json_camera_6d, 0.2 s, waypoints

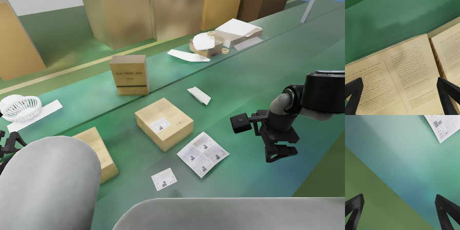R 259 86 481, 3 73 69, 4 -69 73, 89. L -532 122 568, 15 43 89, 97 -25 -4, 90. Base. Camera 640, -1 -70 -71
{"right": {"position": [0.259, 0.086, 0.481], "rotation": [-0.998, -0.005, 0.055, 0.043, -0.686, 0.726], "gripper": 0.089}, "left": {"position": [-0.532, 0.122, 0.568], "rotation": [-0.210, -0.866, 0.454, 0.967, -0.253, -0.036], "gripper": 0.090}, "base": [0.000, 0.000, 0.000]}

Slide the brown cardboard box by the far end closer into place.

{"right": {"position": [0.259, 0.085, 0.480], "rotation": [-0.998, -0.003, 0.057, 0.043, -0.689, 0.723], "gripper": 0.089}, "left": {"position": [-0.544, 0.123, 0.589], "rotation": [-0.126, -0.869, 0.478, 0.972, -0.205, -0.115], "gripper": 0.090}, "base": [0.000, 0.000, 0.000]}
